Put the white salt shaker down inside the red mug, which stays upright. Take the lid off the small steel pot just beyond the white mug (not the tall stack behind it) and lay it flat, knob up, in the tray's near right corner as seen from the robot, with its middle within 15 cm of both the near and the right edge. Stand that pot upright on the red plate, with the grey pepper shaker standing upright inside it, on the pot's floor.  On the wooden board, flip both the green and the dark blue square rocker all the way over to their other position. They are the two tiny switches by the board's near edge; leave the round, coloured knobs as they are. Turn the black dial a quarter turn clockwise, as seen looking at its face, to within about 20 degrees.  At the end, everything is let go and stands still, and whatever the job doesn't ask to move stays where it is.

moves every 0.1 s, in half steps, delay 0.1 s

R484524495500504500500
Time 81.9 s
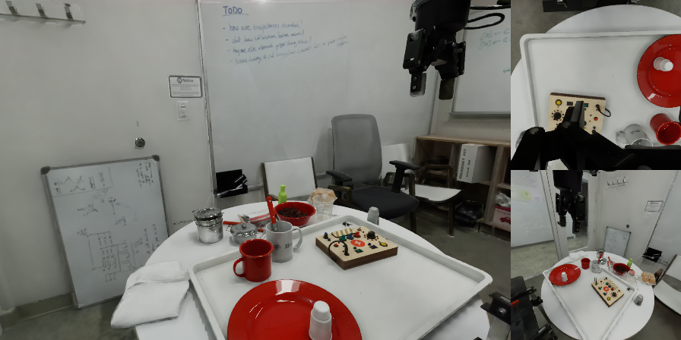C514 R581501368497599491411493456084e629398270

R467550489502506499500
R465552488502508499500
R455564482502510499500
R450568482502512499500
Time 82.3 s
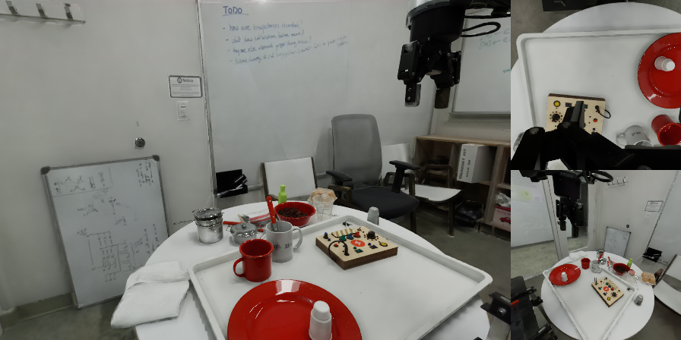C514 R579505368497600491410494457084e628397272

R444576482502514499500
R453562483501512502500
R453566483501514502500
R451568484501514502500
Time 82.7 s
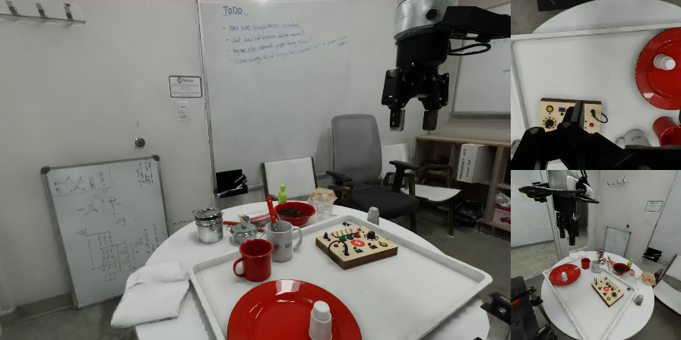C514 R572517365498600493408495461084e624397277

R446576481502516501500
R452564481502512499500
R452566481500514500500
R449570482500514500500
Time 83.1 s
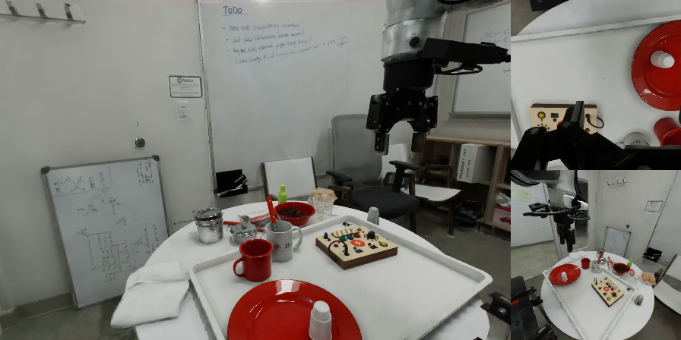C514 R566526363498600494407496465084e621396282

R444576482502516501500
R453564483501512502500
R452568481500514500495
R450570482500514500495
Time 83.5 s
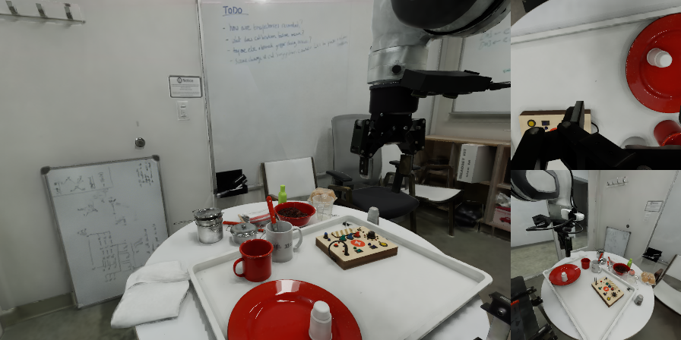C514 R559537360499600495405497470084e614397290

R444578482502516499500
R454564485502512499500
R452568486502512499500
R451570490502512499500
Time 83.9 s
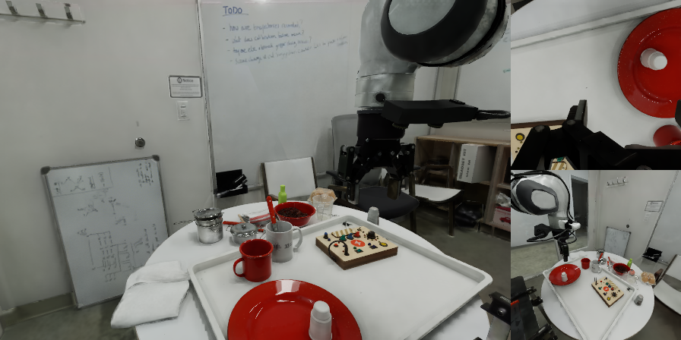C514 R552547357498600496403497475079e607399298

R445576490502512499500
R451564492501510498500
R449570491501512498500
R447572491501512498500
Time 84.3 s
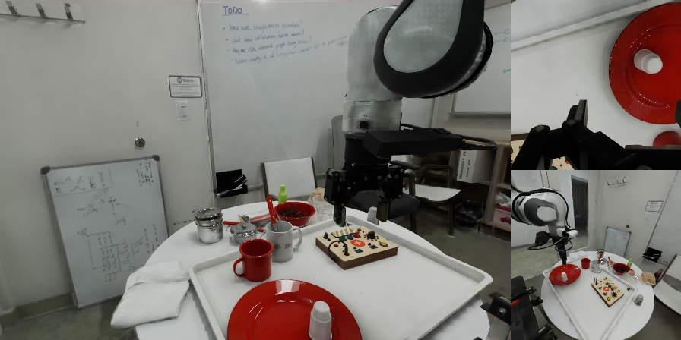C514 R546556355498600497402498480079e600403306

R445580490501514498500
R455568495501512498500
R455572495501512498500
R458568498504510499500
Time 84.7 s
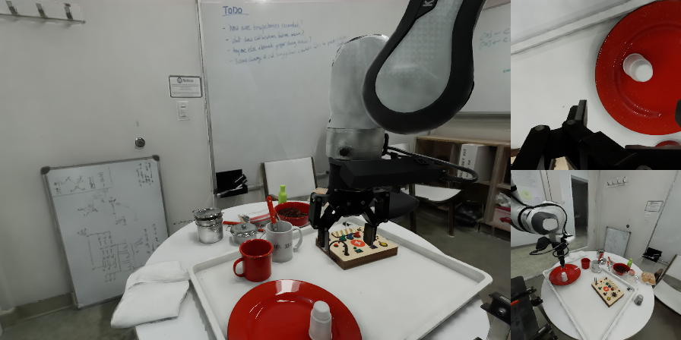C514 R540565352499600497401498484079e592408313

R458566498504510499500
R462560499503510497500
R471548501503508497500
R474540504503506497500
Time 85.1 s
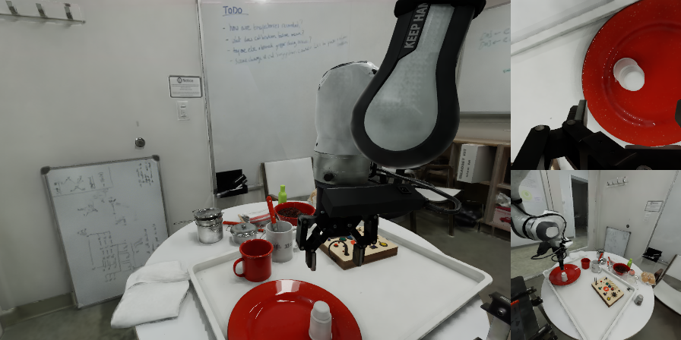C514 R533575350499600498401499489079e583415317

R478532505504506499500
R483526505504506499500
R487524504502506499500
R487522504
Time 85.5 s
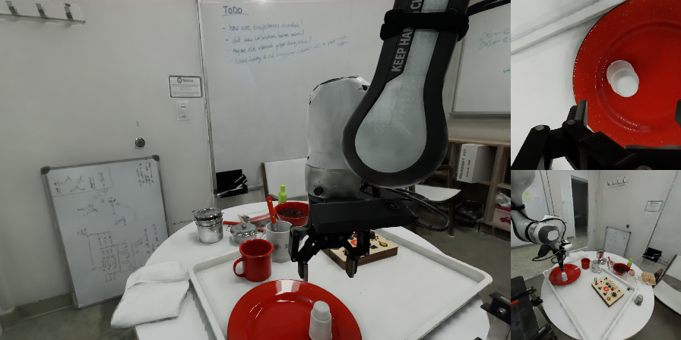C514 R530580349500600499400499491079e578418318

R489520504
R487520504
R489518504504504499500
R490512503
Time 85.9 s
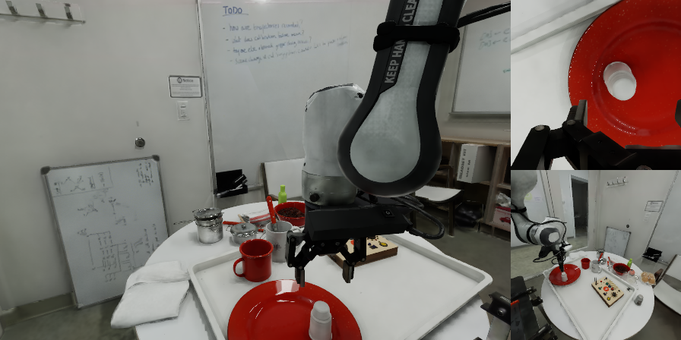C514 R529582349500600499400499492079e576420319

R495508504
R497504503
R500502506
R500502506
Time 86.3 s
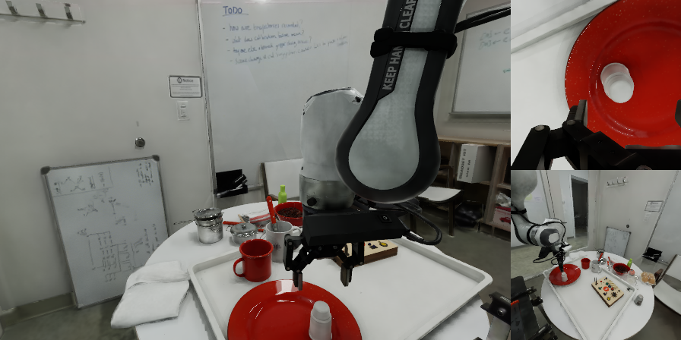C514 R528583349500600499400500492079e574421319

R499502504
hold
hold
hold
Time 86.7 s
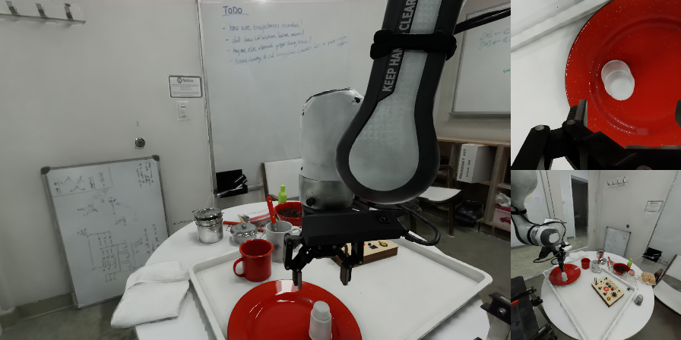C514 R528583350500600500400500493079e574422318

hold
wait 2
R502520499498500501492
R502540501498500501492
R502538501498500501493
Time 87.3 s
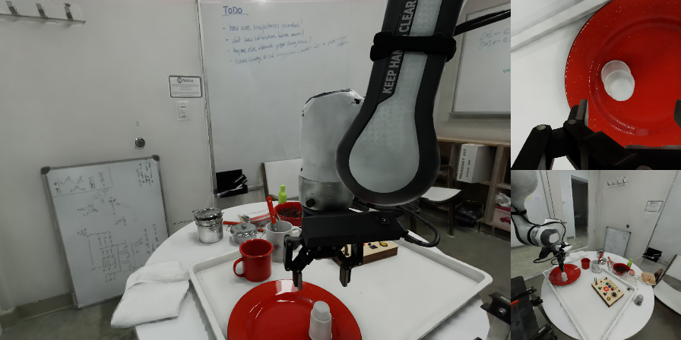C514 R528584350500600500400500493078e574422318

R501544502500500500496
R499544504500500500495
R499540504500500500495
R499534502
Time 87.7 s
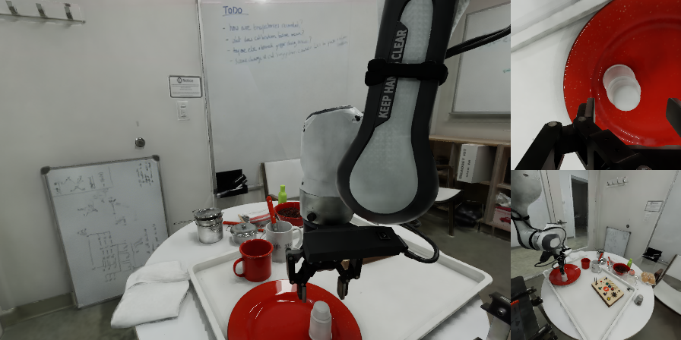C514 R529590349500600500400500494066e570427321

R499530502
R497526503
R499522502
R498522501
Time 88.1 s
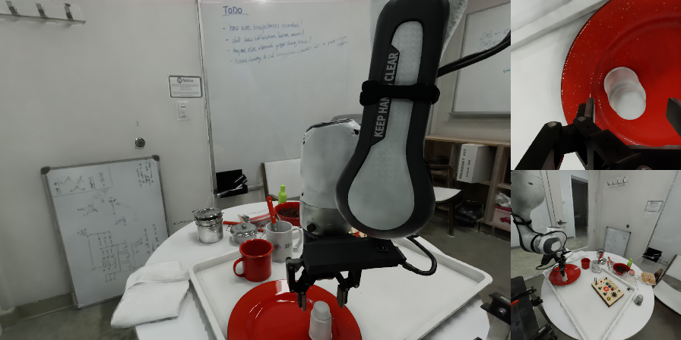C514 R529594350500600500400500494066e568430322

R498520501
R498518501
R498512501
R498508501
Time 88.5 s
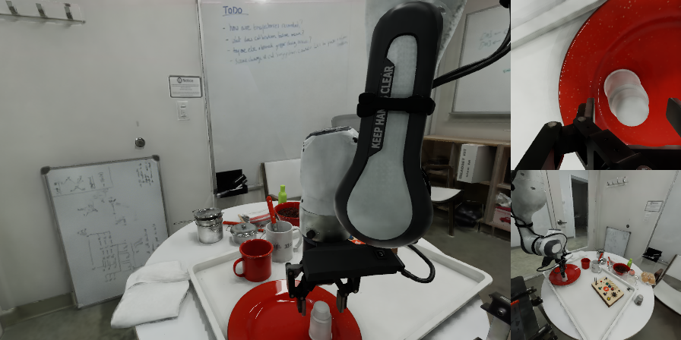C514 R529597350500600500400500494066e567433323

R500502500
hold
hold
hold
R500500500500500500460
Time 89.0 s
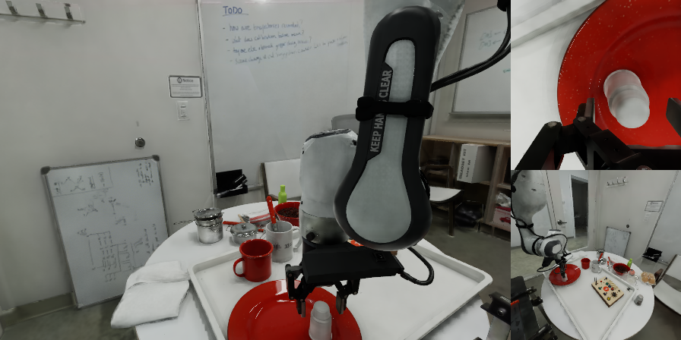C514 R529598350500600500400500494066e566434324

R500500500500500500460
R500500500500500500460
R500500500500500500460
R500500500500500500460
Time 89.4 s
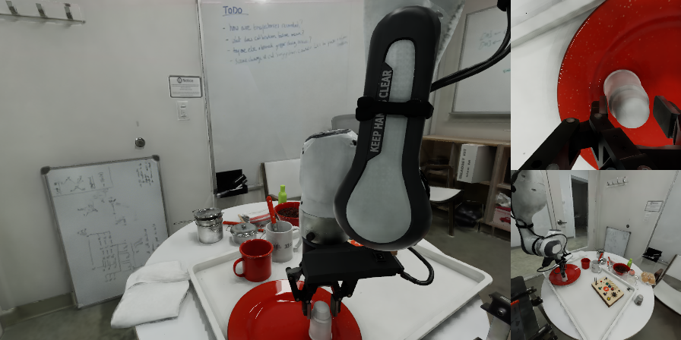C514 R528598350500600500400500494041e566434324

R500500500500500500463
R500500500500500500463
R500500500500500500463
hold
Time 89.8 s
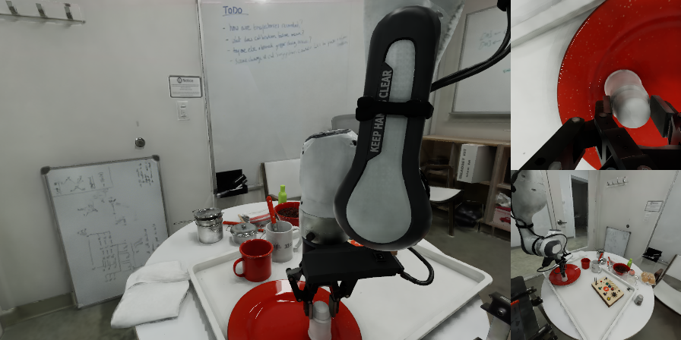C514 R528598350500600500400500494038e566434324

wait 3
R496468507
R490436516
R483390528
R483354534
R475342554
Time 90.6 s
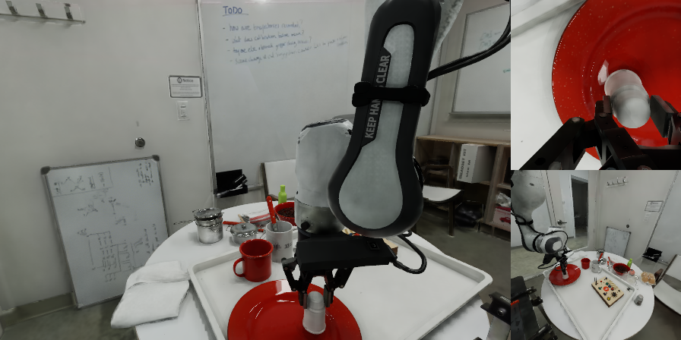C514 R525592353499600502400499494038e569430322

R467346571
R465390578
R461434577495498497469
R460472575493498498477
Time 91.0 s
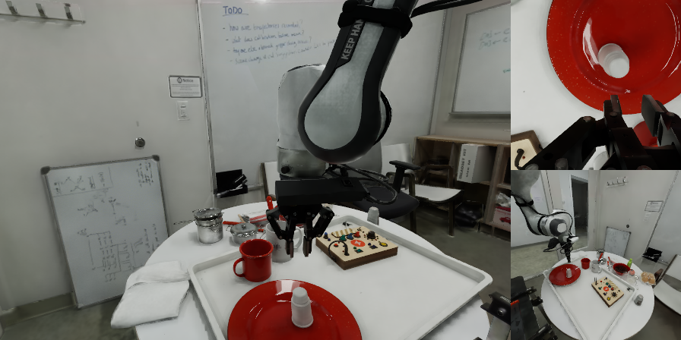C514 R519572364499600503400499495019e577419318

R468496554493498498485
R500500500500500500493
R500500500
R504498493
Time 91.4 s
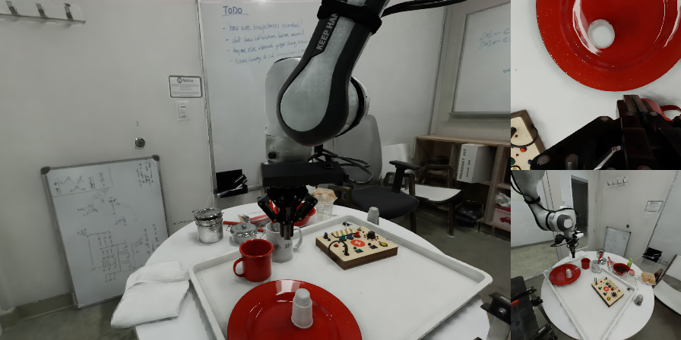C514 R515569371499600503400500495000e577420319

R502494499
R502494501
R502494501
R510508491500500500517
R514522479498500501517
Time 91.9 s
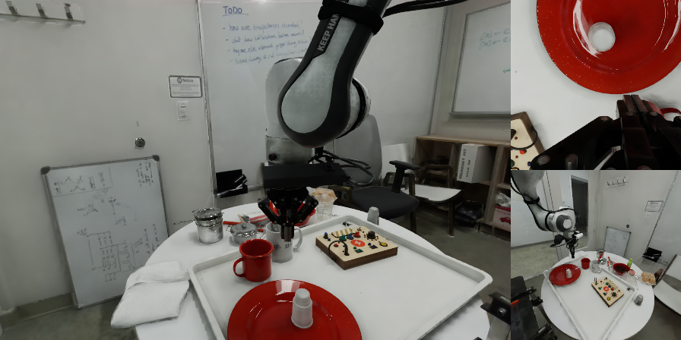C514 R515569371499600503400500495002e577420319

R520536469498500499530
R524548461498500499521
R523554458498500499530
R523556458498500499521
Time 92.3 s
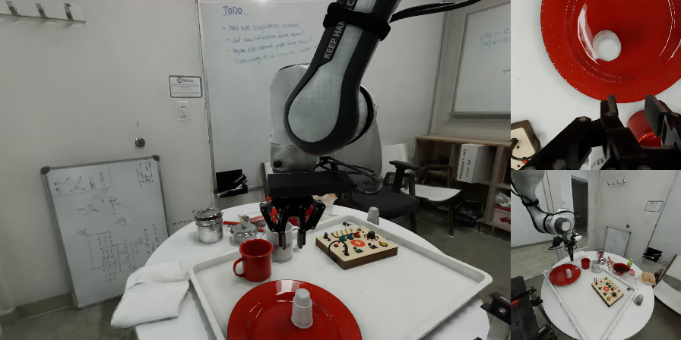C514 R517572368500600502400500494029e576421320

R521556458498500501534
R519556459498500501528
R515560466498500501525
R512564471498500499516
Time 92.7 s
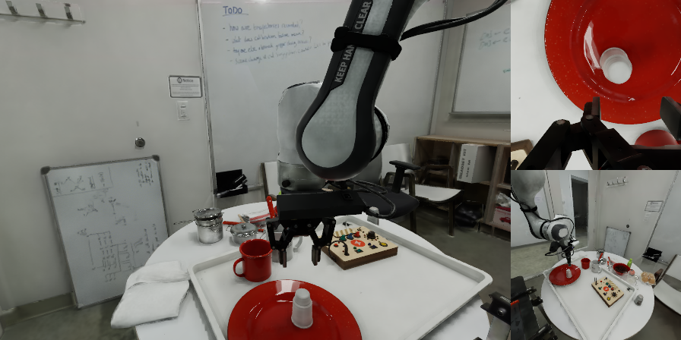C514 R521580362500600501400500494061e574424321

R507548481498502501507
R500548487
R498546494
R494544495
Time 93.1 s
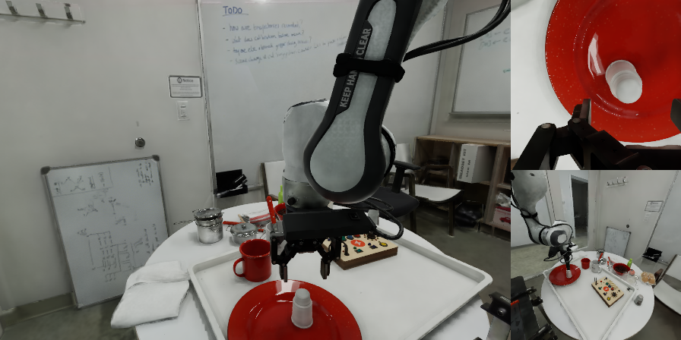C514 R522587359500600500400500493073e571428323

R493538498
R491536499500502500492
R492532500500502500492
R494530500500502500494
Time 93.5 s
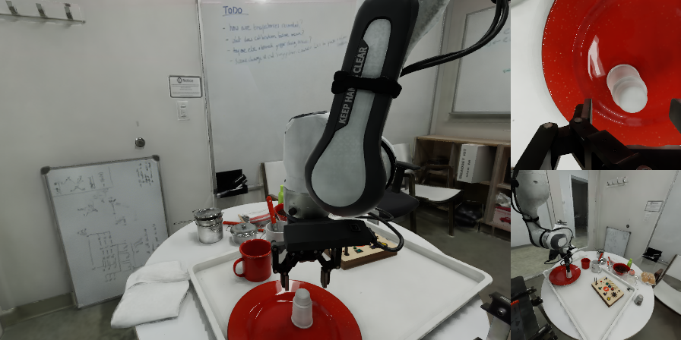C514 R522592359500600500400500494067e569431324

R494530500
R494530500
R494530500
R496526499
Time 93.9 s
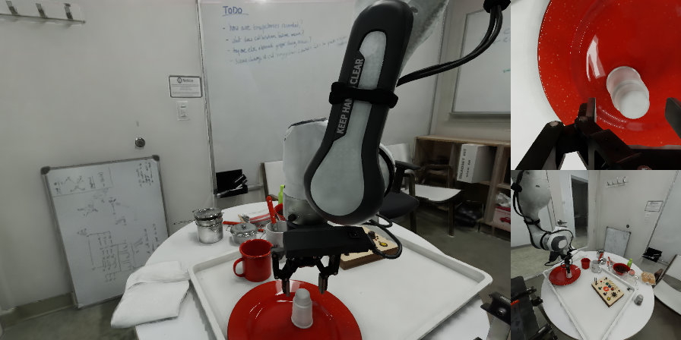C514 R522595359500600500400500494064e568433325

R496520499
R496514499
R496510499
R496510499
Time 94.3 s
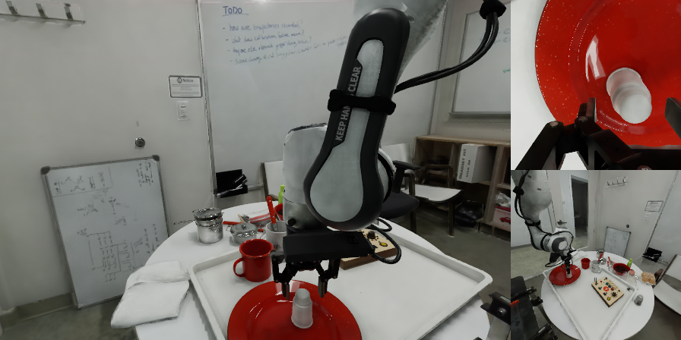C514 R522596359500600500400500494064e567435326

R498508499
R498508501
R501504502
hold
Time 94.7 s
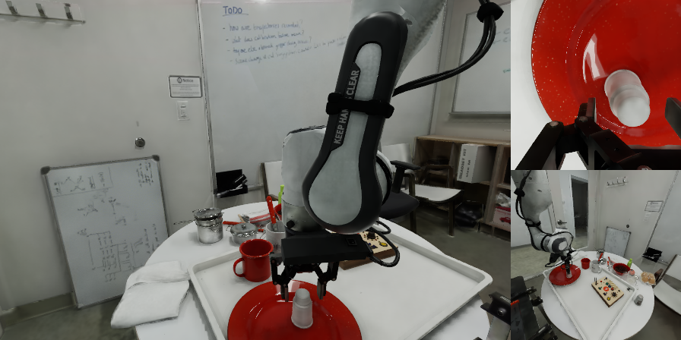C514 R522597359500600500400500494064e566436326

hold
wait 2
R501502502500498500494
R498504501500498500494
R498504501500498500460
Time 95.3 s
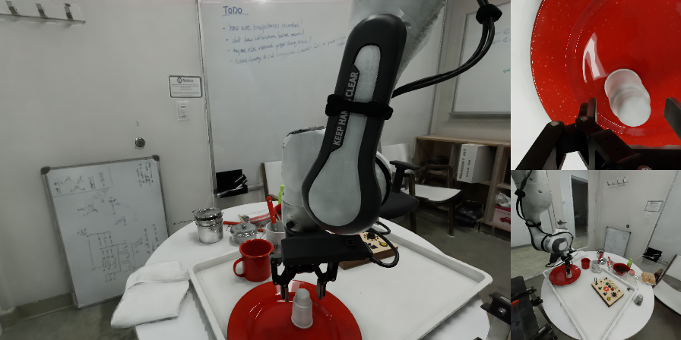C514 R522598359500600500400500495063e566436326

R498504501500498500460
R500504500500498500460
R500502500500498500460
R500502500500498500463
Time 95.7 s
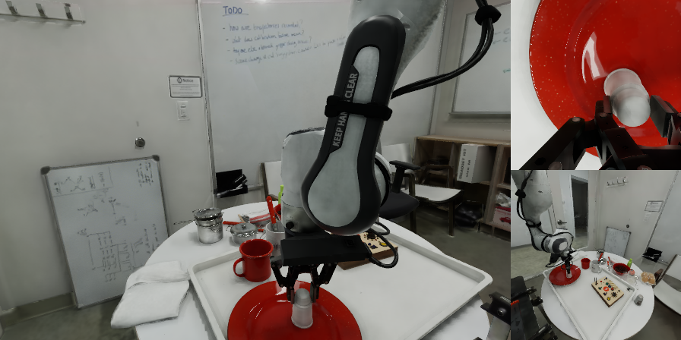C514 R521598359500600500400500495037e566436326

R500502500500498500463
R500502500500498500463
hold
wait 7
R497474505
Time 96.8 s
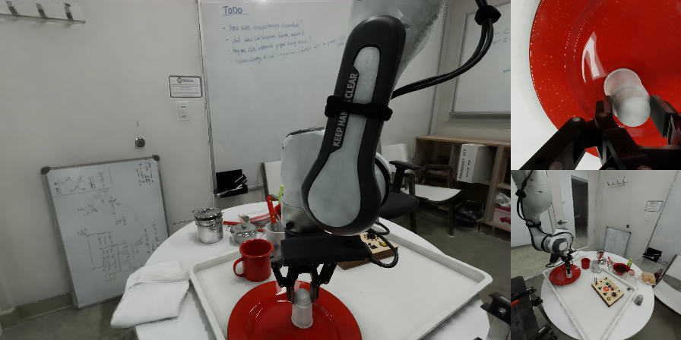C514 R521598359500600500400500494037e566436326

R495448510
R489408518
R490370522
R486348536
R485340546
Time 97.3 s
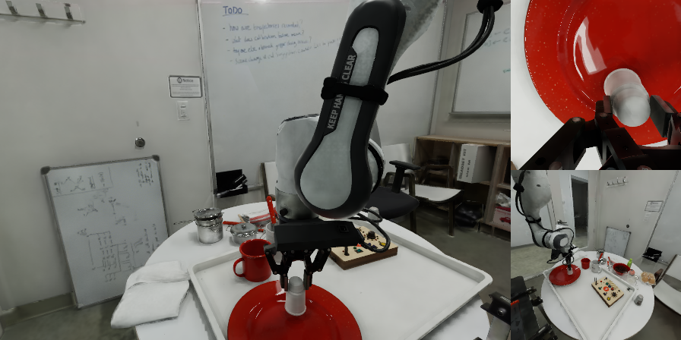C514 R518590362499600501400499493037e568432324

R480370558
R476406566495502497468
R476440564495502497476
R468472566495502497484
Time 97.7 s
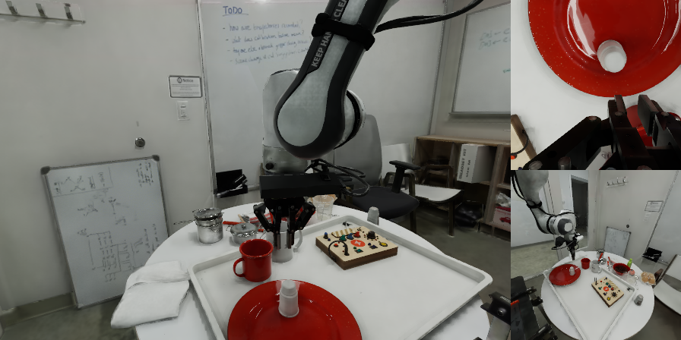C514 R513573371499600502400499493016e574423321

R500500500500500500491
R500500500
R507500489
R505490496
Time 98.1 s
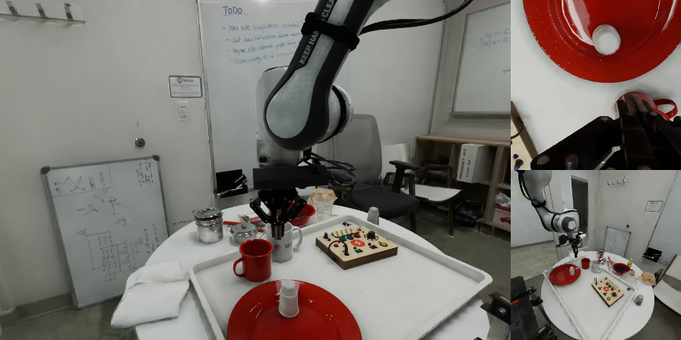C514 R510572377499600503400499492000e574425323

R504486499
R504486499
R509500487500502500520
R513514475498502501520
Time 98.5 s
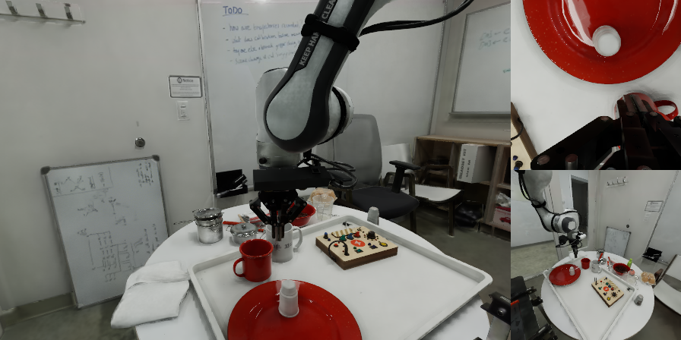C514 R510572376499600502400500492002e574425323

R518530463498502499538
R522540456498502499529
R521544454498504499540
R521544454498506501531
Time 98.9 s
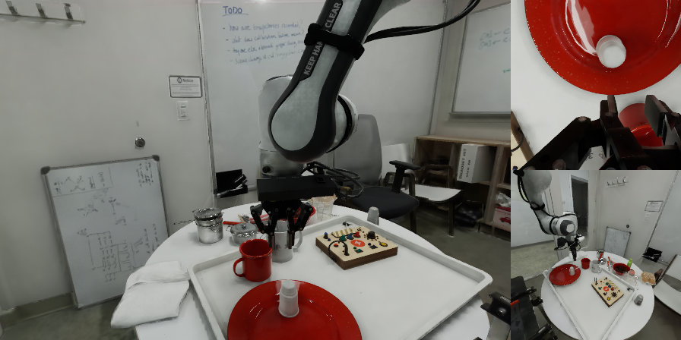C514 R512576372500600502400500491034e573426323

R519546459498508501536
R516548464498508501527
R511556474498508501518
R507560483498508501509
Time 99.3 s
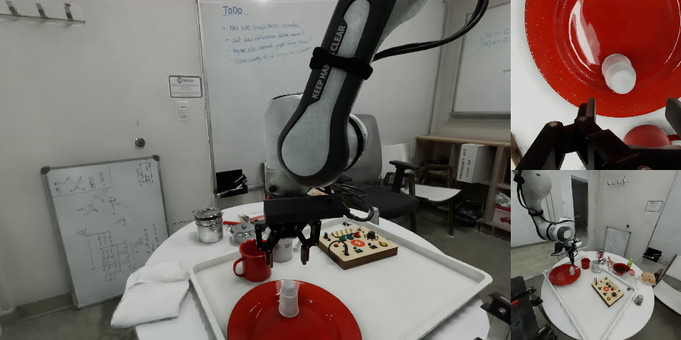C514 R515584367500600501400500490069e570429324

R503546489498508501500
R498542494498508501500
R494536500498508501500
R492532500500508500500
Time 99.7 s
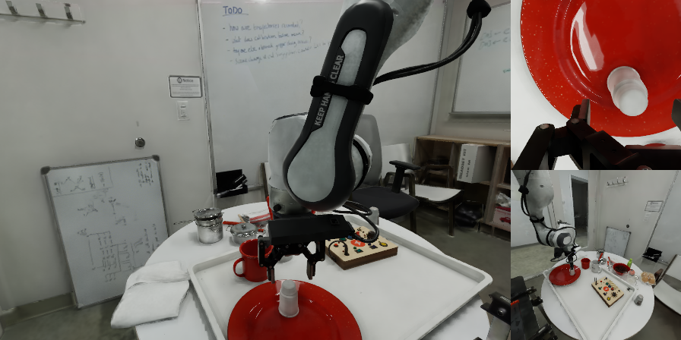C514 R516593365501600500400501490074e567434326

R492524500500508500500
R494520500501508502492
R494516502501508502492
R496516501500508500494
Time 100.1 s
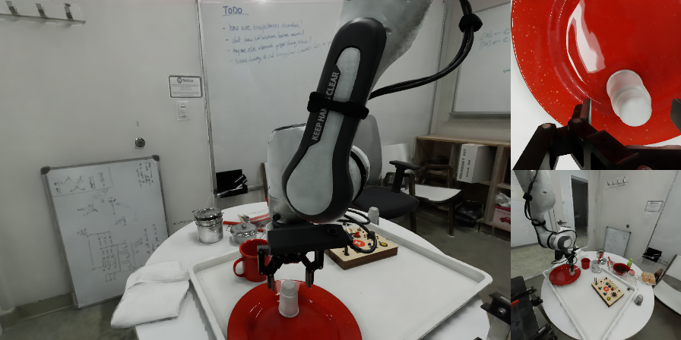C514 R516597365500600500400500490069e566438327

R496516501500508500500
R496516501500508500500
R496518501500508500500
R496512501500508500500
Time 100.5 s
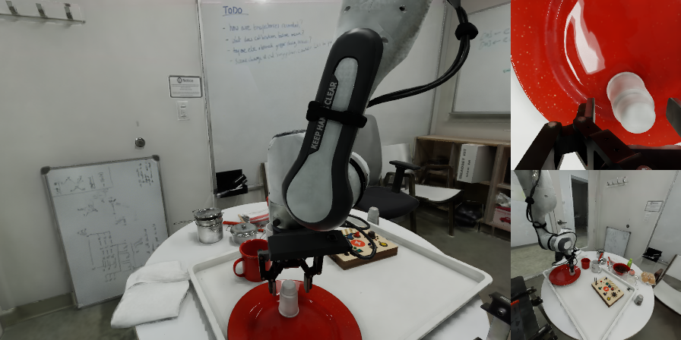C514 R516600365500600500400500490066e565440328

R496506501500508500500
R496500501500508500500
R496496501500508500500
R498496499500508500500
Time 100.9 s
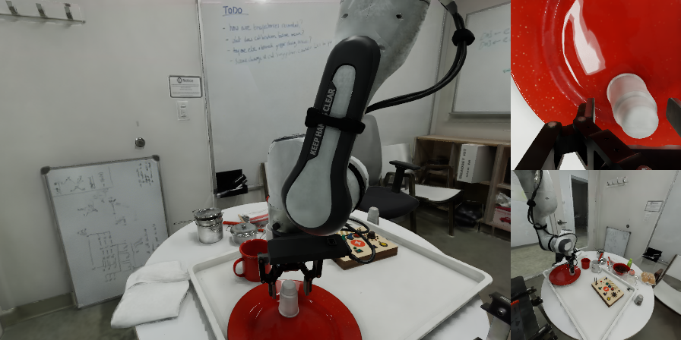C514 R516601366500600500400500491066e564442329

R499496498
hold
hold
hold
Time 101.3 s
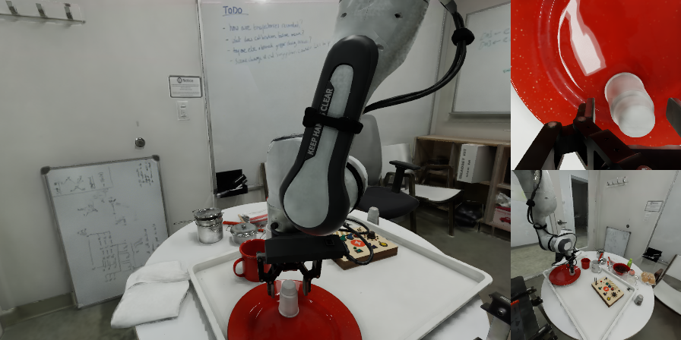C514 R515601366500600500400500494066e564442328

hold
hold
hold
hold
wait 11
